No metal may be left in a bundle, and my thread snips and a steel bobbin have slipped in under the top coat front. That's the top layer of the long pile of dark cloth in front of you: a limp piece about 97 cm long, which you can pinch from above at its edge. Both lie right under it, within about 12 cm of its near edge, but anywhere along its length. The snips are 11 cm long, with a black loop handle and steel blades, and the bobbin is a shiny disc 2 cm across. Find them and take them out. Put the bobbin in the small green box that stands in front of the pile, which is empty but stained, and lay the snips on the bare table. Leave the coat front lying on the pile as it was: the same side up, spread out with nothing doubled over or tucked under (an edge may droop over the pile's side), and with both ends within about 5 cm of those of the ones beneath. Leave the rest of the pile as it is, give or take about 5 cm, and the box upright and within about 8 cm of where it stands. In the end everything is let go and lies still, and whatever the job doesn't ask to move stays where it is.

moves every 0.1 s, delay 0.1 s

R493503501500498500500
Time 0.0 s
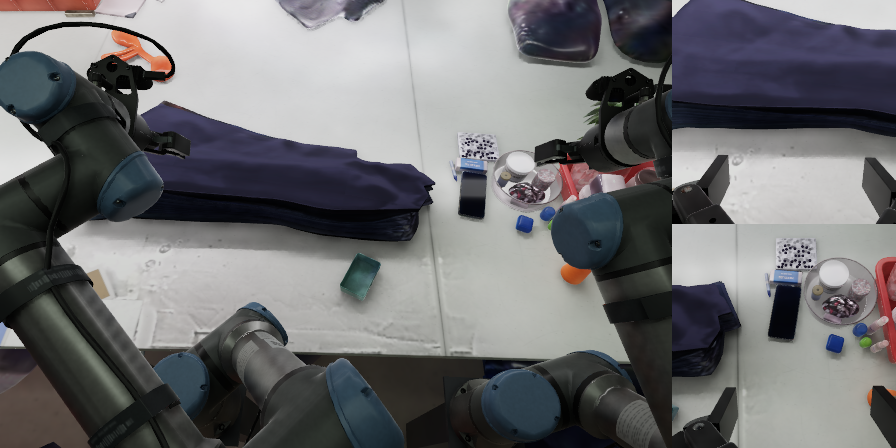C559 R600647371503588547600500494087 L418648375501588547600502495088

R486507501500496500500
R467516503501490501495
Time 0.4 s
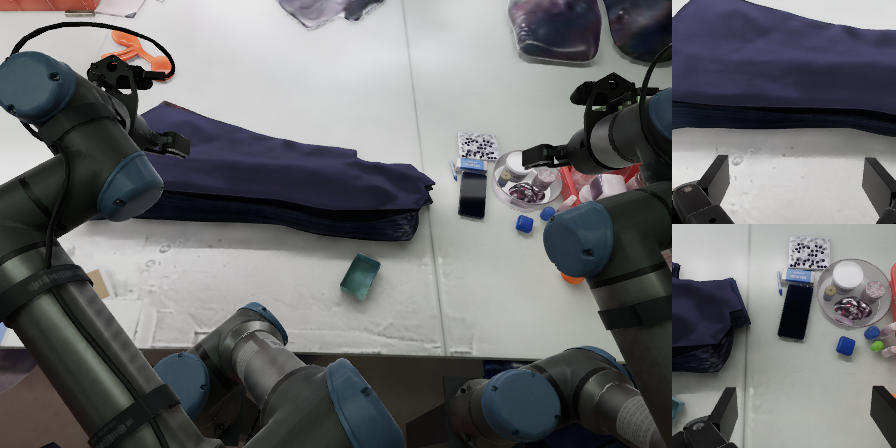C559 R593651371499588548600500502085 L418648375501588547600502495088

R433532507502480501495
R430534507502479502491
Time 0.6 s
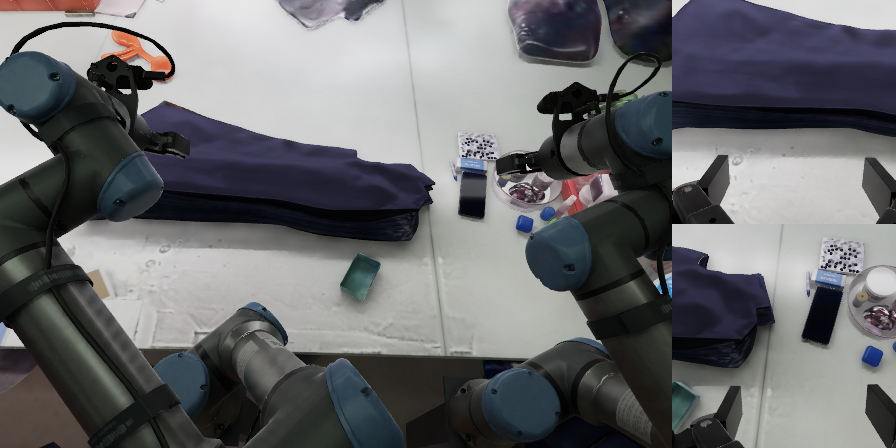C559 R581656373492587548599501514080 L418648375501588547600502495088

R430534506502479501495
R430535507501478502491
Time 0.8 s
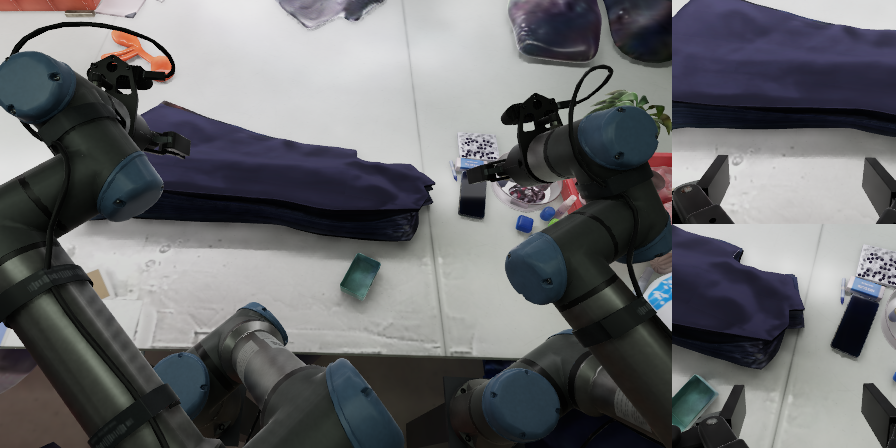C559 R568662374485586548596502527075 L418648375501588547600502495088

R429535506501478501495
R430535507501479501491
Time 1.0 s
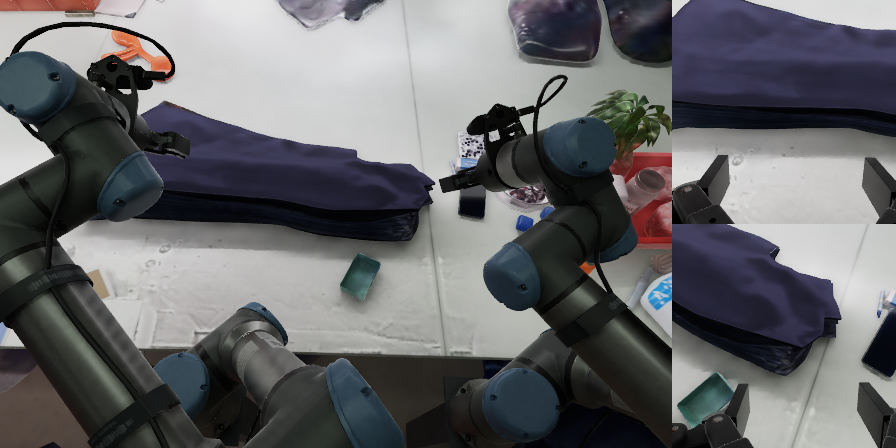C559 R556668376478586546592502540071 L418648375501588547600502495088

R430535506502479501500
R430535507502479502492
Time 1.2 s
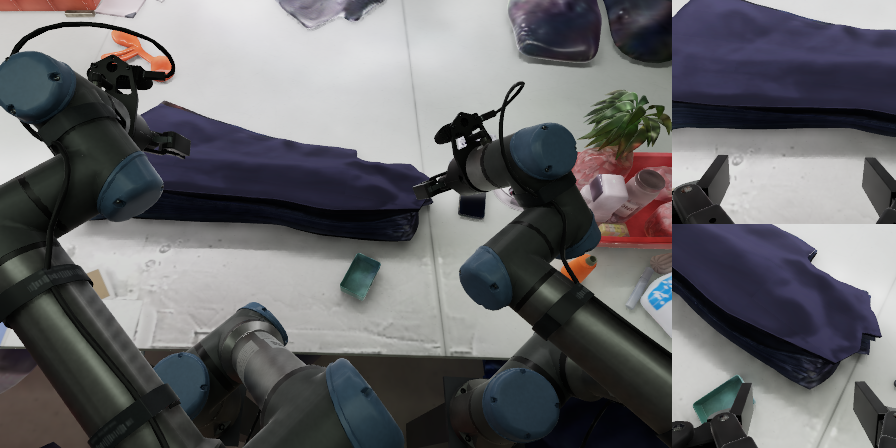C559 R543675377471585544585503552067 L418648375501588547600502495088

R430535506502478502495
R430535506502479501491
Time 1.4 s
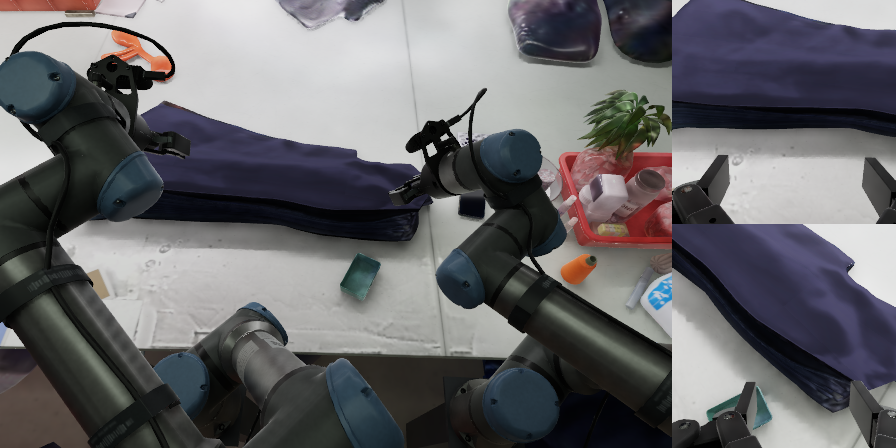C559 R530681379464584540578503563062 L418648375501588547600502495088

R430535506502479501495
R430535506501479501491
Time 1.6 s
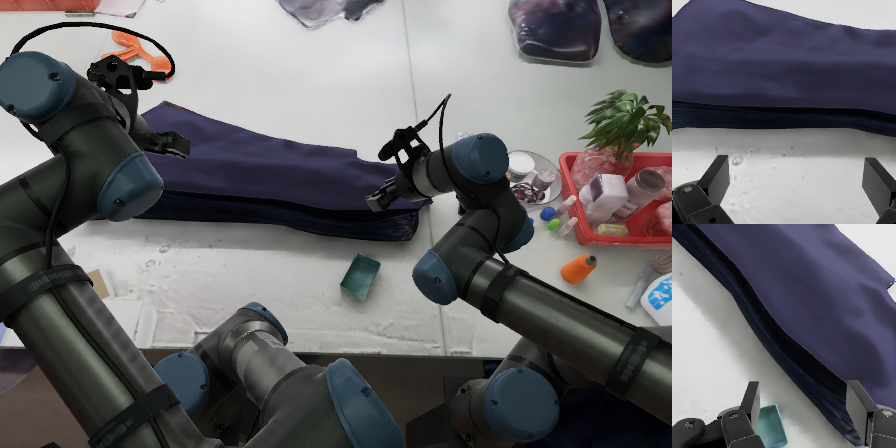C559 R517687380458583536568503573058 L418648375501588547600502495088

R430534507501478502495
R430533507502479502491
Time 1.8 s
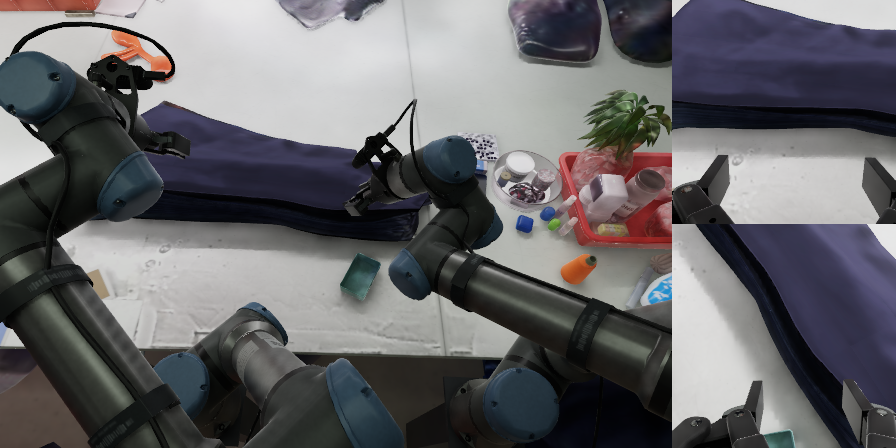C559 R504694381453583531558503581053 L418648375501588547600502495088

R430534507502479502495
R430534506502479501492
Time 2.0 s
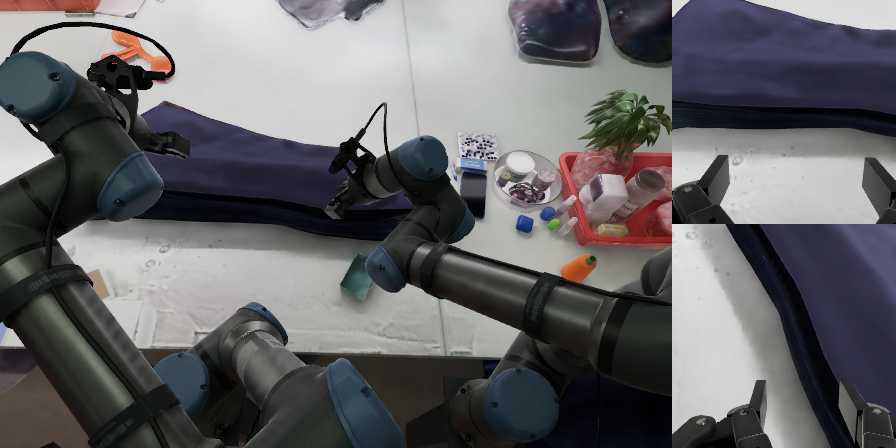C559 R492700383448582525546502589049 L418648375501588547600502495088

R430535506502478501495
R434532506502480501492
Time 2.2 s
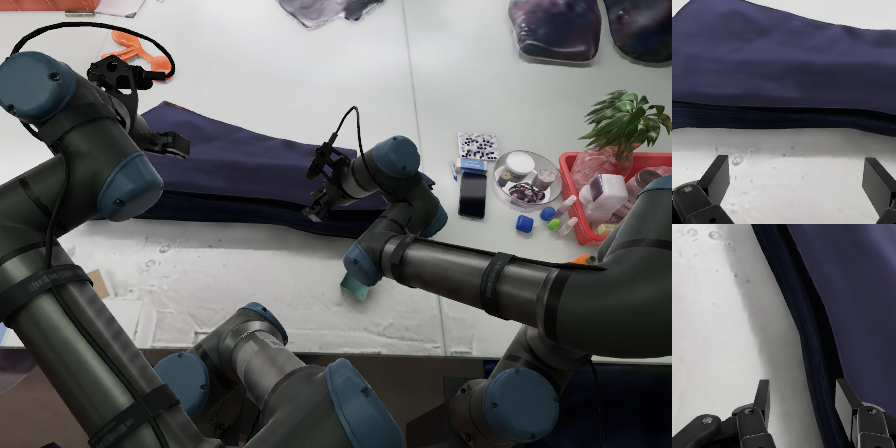C559 R479706384445581519534502594045 L418648375501588547600502495088

R440529506501482502500
R457521504501487501495
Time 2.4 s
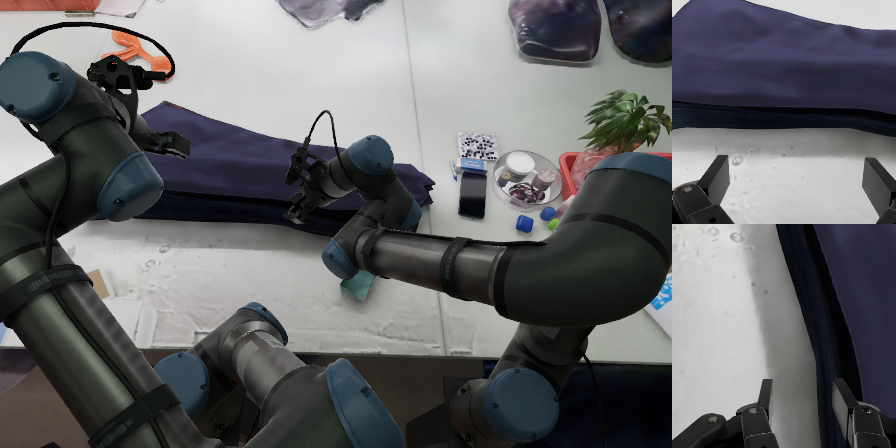C559 R467712385442581513522501598040 L418648375501588547600502495088

R471514502501491501500
R487506501501496500500
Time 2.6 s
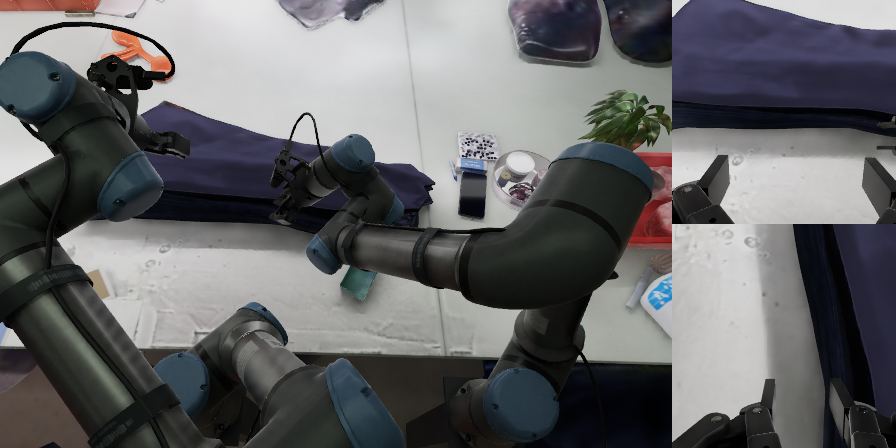C559 R460716386441580508514500599038 L418648375501588547600502495088

R494502501
hold
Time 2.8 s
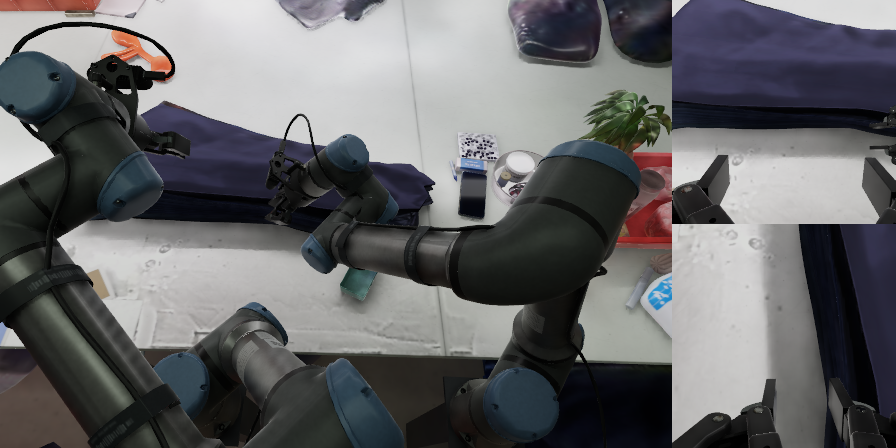C559 R457716386440580507512500599037 L418648375501588547600502495088

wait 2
R499501508
R498501516
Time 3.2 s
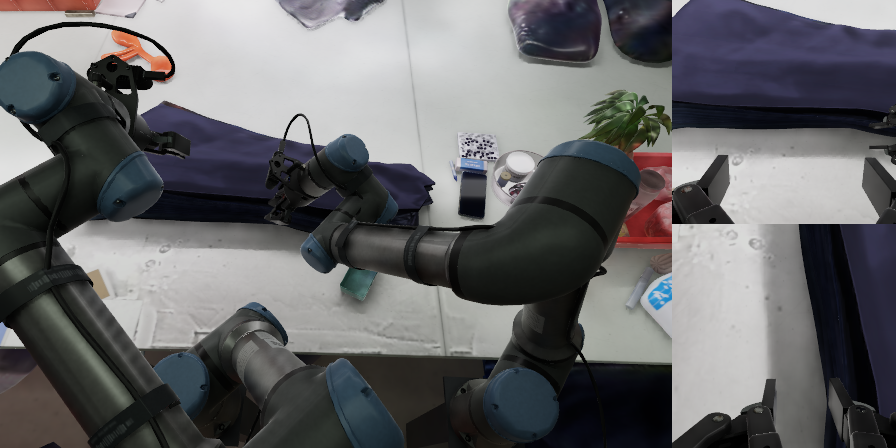C559 R457716387440580507512500599037 L418648375501588547600502495088

R496503535
R495504547
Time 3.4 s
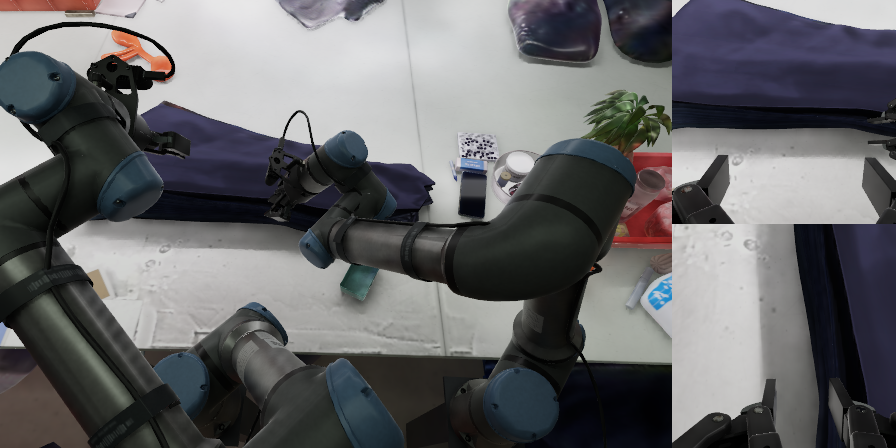C559 R457717390440580507511500599037 L418648375501588547600502495088

R495504544
R497503531
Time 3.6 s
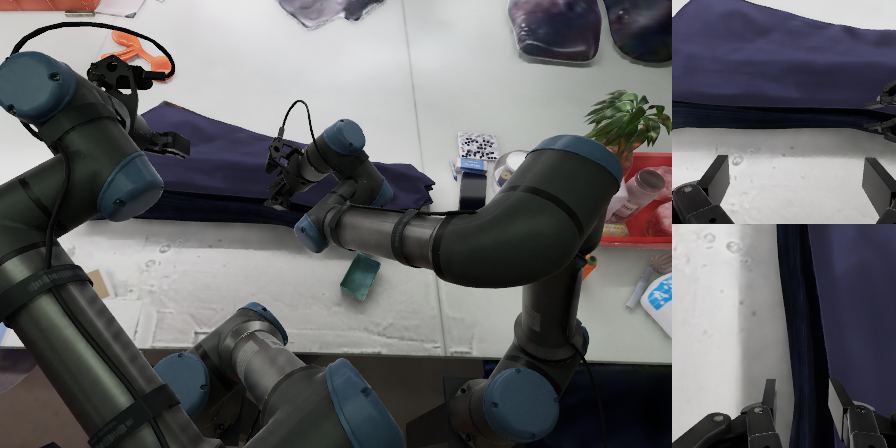C559 R456717399440580507511500599037 L418648375501588547600502495088

R498502514
R500501507
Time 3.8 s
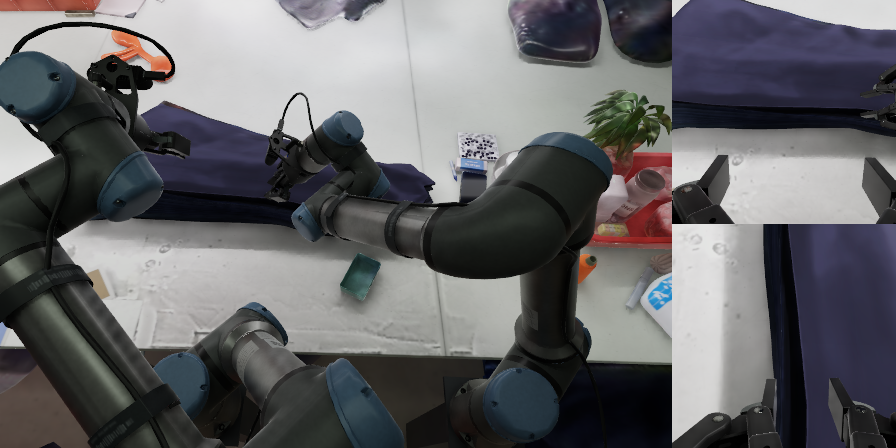C559 R455718404440580507511500599037 L418648375501588547600502495088

hold
hold
